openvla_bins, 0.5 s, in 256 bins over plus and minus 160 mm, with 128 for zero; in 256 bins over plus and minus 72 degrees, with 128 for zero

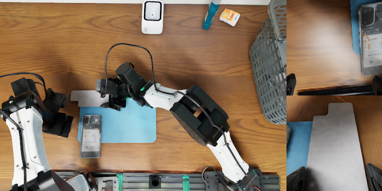R -156 8 947, -81 19 55, -1 -95 32, 68. L -288 105 805, 1 32 95, 98 18 -7, 84. Camera 919, 0 -31 -95

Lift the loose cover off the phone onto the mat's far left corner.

128 128 128 128 128 128 150 128 128 128 128 128 128 217
